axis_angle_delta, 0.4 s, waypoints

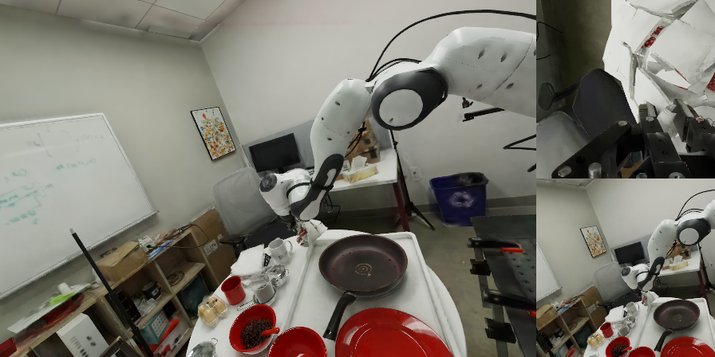R 783 -111 195, 25 -56 -79, -11 79 -60, 22. Camera 260 602 626, 62 -76 -21, -77 -53 -35

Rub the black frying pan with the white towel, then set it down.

position: -2.5 -0.2 0.6; rotation: -0.69 0.67 -0.28 2.1; gripper: 0.0
